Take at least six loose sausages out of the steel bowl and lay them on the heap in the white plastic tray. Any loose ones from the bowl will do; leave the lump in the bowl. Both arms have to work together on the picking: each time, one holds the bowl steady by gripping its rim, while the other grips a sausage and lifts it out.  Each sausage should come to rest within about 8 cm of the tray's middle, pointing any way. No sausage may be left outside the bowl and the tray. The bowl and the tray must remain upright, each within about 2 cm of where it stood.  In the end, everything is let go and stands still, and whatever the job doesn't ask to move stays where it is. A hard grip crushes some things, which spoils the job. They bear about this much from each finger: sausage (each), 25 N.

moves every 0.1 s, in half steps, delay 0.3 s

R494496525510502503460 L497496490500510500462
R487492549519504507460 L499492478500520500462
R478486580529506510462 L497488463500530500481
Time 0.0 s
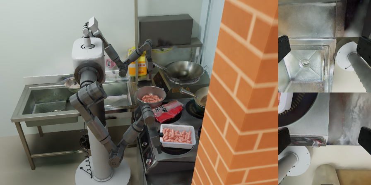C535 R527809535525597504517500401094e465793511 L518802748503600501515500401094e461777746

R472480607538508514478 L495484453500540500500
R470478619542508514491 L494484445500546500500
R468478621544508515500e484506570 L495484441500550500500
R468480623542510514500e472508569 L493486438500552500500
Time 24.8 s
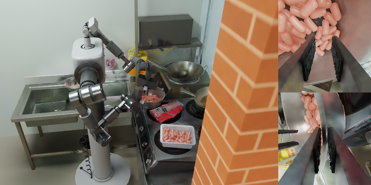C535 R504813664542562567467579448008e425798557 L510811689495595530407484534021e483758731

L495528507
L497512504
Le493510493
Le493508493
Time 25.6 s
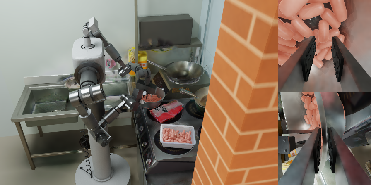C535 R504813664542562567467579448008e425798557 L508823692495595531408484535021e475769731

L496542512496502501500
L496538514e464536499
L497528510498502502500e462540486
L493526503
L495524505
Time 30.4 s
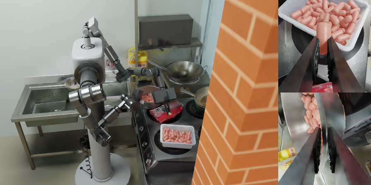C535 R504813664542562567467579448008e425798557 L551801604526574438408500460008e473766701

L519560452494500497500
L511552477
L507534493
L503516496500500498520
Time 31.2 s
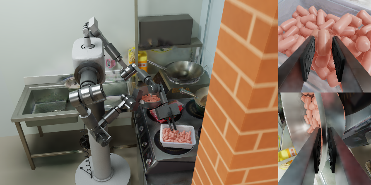C535 R504813664542562567467579448008e425798557 L558817583530567432408500460025e482753695

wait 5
L494478515
L487456530
L480446566506506499500
L473440589510512499500e495530572
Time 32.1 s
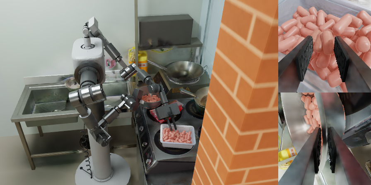C535 R504813664542562567467579448008e425798557 L557816583530567432408500460028e482753697

L473458613518520499491e492526568
L466478622522524499491
L469484629524526500500
L469486629527528498500e507490566
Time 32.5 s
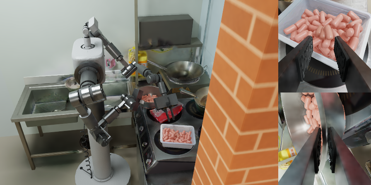C535 R504813664542562567467579448008e425798557 L553804598525570434406503467025e483756711

L469486629527526498500e498498554
L467486627524526500500
L465486626524528500500
L467488627527528498500e498490552
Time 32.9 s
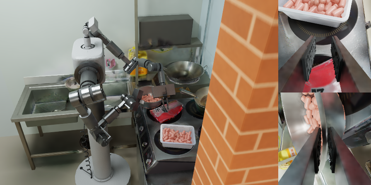C535 R504813664542562567467579448008e425798557 L545800625514582444401508488020e485754727

L461492628527528498500e492500543
L454496623526528500500
L448504622529530498500
L442506619529530498500e483508546
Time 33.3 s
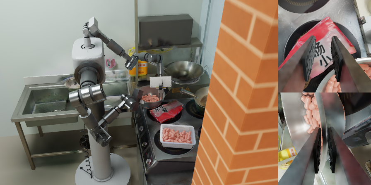C535 R504813664542562567467579448008e425798557 L538797652504591459401510511020e486751739

L431516613529532498500e475526535
L424526604529532498500
L421534600531530498500
L421538596529530498500e460544526
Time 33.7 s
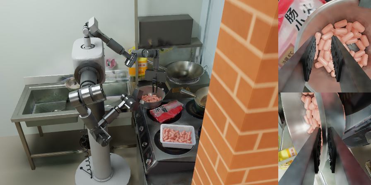C535 R504813664542562567467579448008e425798557 L526798677498598478407506536020e483751750

L439552570520522499500e448568509
L455568544512512500500
L475570521506506501500
L484570510e452560485
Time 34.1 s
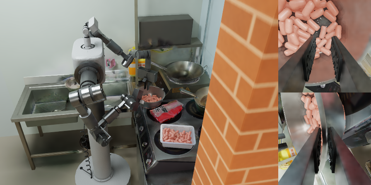C535 R504813664542562567467579448008e425798557 L510806697497600499417498556020e476758757

L493546503e455560473
L494532499
L498514500
L498504500e493510495
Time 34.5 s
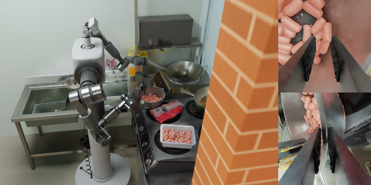C535 R504813664542562567467579448008e425798557 L504820702497600504420495560020e467769757

Le493508495
hold
hold
hold
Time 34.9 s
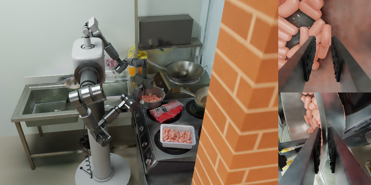C535 R504813664542562567467579448008e425798557 L504822702497600504420495560020e464773755

L500520500
L498540500500502502500
L496538499e475530480
L498526500e474532474
L496524497
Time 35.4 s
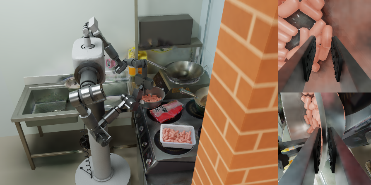C535 R504813664542562567467579448008e425798557 L504825701497600504420495560020e463774754

L498524502
L498514502500500502495
L500504500500500502495e487516478
L500500500500500500493e489516478
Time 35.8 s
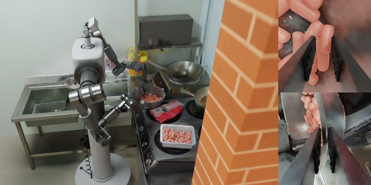C535 R504813664542562567467579448008e425798557 L504831701496600504420495560020e459779752

L498500500500500500493
L500500500500500500495
hold
hold
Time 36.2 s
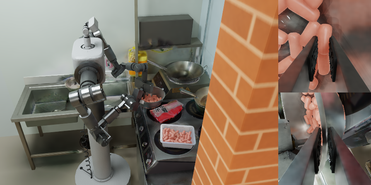C535 R504813664542562567467579448008e425798557 L504832702496600504421494561012e457781749

hold
L502476498500498500500
L502454498500496500500
L509442495500474498500
L511440496501454496500
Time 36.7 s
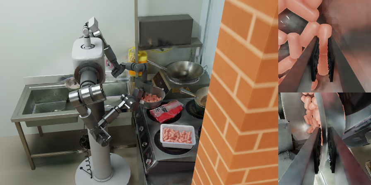C535 R504813664542562567467579448008e425798557 L503832702495600504421494560009e457780749

L513442494499444496500e508506447
L513444496499438496500e508506443
L513444494499434496500
L513446494498436498500
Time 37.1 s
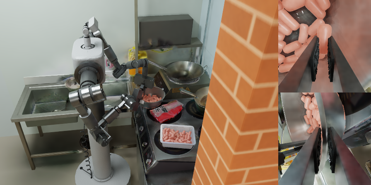C535 R504813664542562567467579448008e425798557 L505820701496600503408495539009e460780743

L513448494498438498500
L513446494501440496500
L511460496501456496500e522482487
L507474497498470498500e519482509
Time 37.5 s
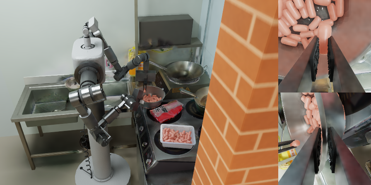C535 R504813664542562567467579448008e425798557 L508808700497600501401497490009e463780732

L504486503500486500500
L502496500
hold
hold
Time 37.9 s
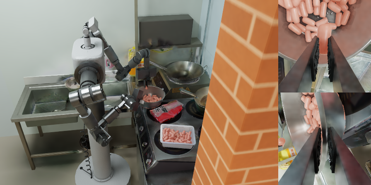C535 R504813664542562567467579448008e425798557 L510801700499600501408500461009e466777728

hold
L517496478492500497500
L534492461485500494500
L556488433475500488500e514486504
L569486413470500485500e516484502
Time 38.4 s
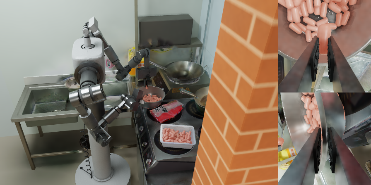C535 R504813664542562567467579448008e425798557 L510800699500600500408500460009e467776728

L573486404468502485500
L572490397468500487500
L566494392470500487500
L558498391473500488500e506494487
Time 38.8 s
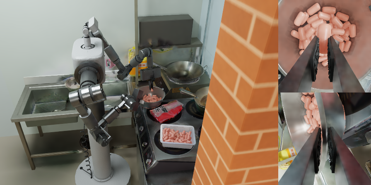C535 R504813664542562567467579448008e425798557 L522798684508598481408500460009e469774726

L555502385475500488500e507494491
L549508388477500491500
L545510383477500491500
L543510383477500491500e506494475
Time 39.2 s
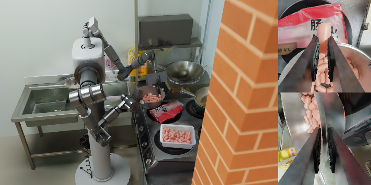C535 R504813664542562567467579448008e425798557 L536797660517590460408500460009e470773721

L542512381479500491500e511488483
L541514385481500491500
L542512381479500491500
L542512381479500491500e513480464
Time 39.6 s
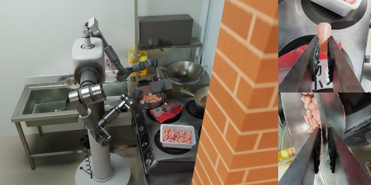C535 R504813664542562567467579448008e425798557 L547800635523581446408500460009e470773714

L539514382479500491500e521470469
L543514387481500491500
L537526400485500494500
L529536409485500494500
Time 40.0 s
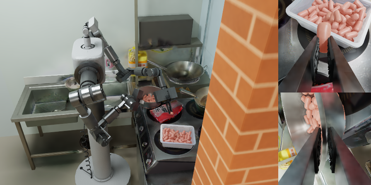C535 R504813664542562567467579448008e425798557 L556803610529570434408500460009e472769706

L523550437490500497500e540446490
L521556457496500497500e553426494
L511542477
L509528495
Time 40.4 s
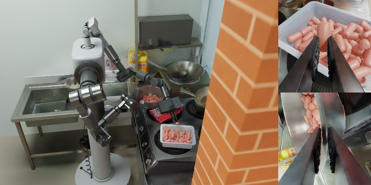C535 R504813664542562567467579448008e425798557 L563810589532560426408500460009e476762697

L502514498498500500518
L502502500498500500518
L500500500500500502506
hold
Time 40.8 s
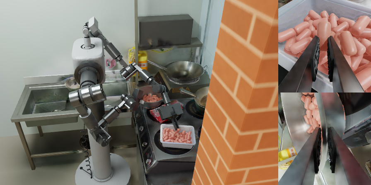C535 R504813664542562567467579448008e425798557 L565819586532559426408500460015e483752696

hold
hold
hold
hold
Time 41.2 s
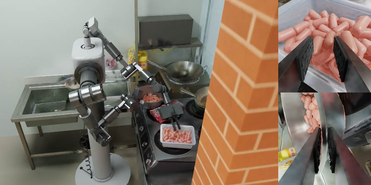C535 R504813664542562567467579448008e425798557 L565819586532559426408499460027e484750696

hold
hold
L494480515
L487460530
L479450562504504499500
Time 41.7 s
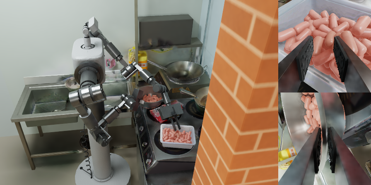C535 R504813664542562567467579448008e425798557 L565819586532559426408499460027e484750698

L469446586508504499500e491542606
L466460610512506500500e481544602
L464478620516508502500
L460484623518508503500
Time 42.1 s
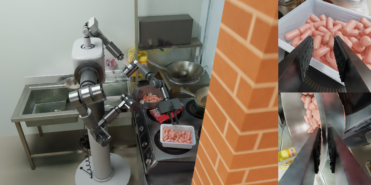C535 R504813664542562567467579448008e425798557 L561809594531560426408499461027e486753712

L460486623518510503500e478520582
L458484623516510502500e469526570
L459484617516508504500
L458488621518510505500
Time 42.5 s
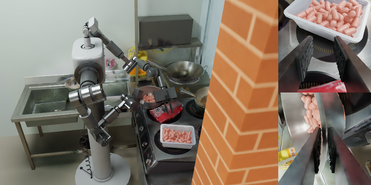C535 R504813664542562567467579448008e425798557 L553803618525568431405502468027e483756734

L460486619518510503500e475510561
L458488621516508502500e466520552
L456494619516508504500
L456498619518510503500
